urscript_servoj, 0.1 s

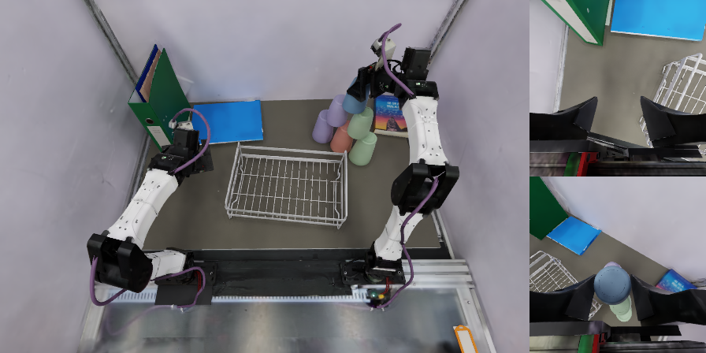R joints -7 110 116 -36 -39 -17, 526 -267 317, 74 55 -39, 58 -81 -5, 67. L joints -14 71 62 -41 -21 -19, 315 282 182, 65 21 -73, 25 -97 -7, 86. Camera -163 8 944, 49 4 -87, 0 -100 -4
servoj([-0.1162, 1.9117, 2.0230, -0.6269, -0.6765, -0.3041]) # right
rq_move(57) # right
servoj([-0.2397, 1.2429, 1.0794, -0.7242, -0.3707, -0.3286]) # left
rq_move(0) # left

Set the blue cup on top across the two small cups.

servoj([-0.1185, 1.8754, 1.9817, -0.5827, -0.6771, -0.3099]) # right
rq_move(135) # right
